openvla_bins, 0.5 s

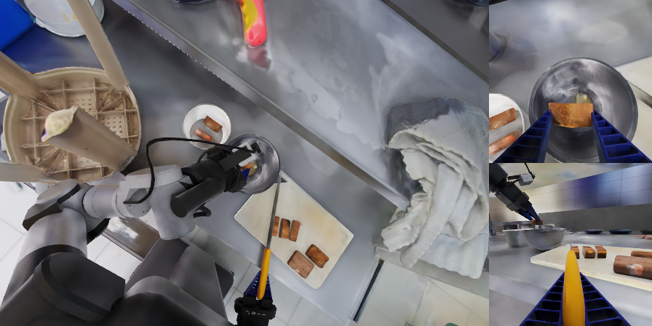R 55 330 702, 23 -97 2, 96 23 14, 19. L -3 -7 662, 50 -28 82, 52 85 -3, 50. Camera 760, 18 -17 -97

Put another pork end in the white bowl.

128 128 128 128 128 128 0 104 95 128 138 125 86 118
